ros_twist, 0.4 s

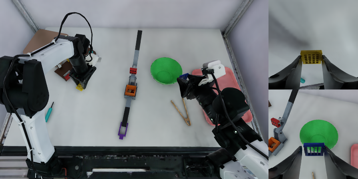R 296 -194 222, 93 34 -11, 34 -94 1, 35. L 368 248 35, -2 0 -100, -50 -87 1, 35. Camera 1 4 715, 44 -2 -90, 0 -100 2

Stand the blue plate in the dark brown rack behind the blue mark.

right_twist: {linear: {x: 0.000, y: 0.000, z: 0.000}, angular: {x: 0.00, y: 0.00, z: 0.00}}
right_gripper: {position: 0.022}
left_twist: {linear: {x: -0.032, y: 0.012, z: -0.004}, angular: {x: -0.01, y: 0.01, z: 0.23}}
left_gripper: {position: 0.022}
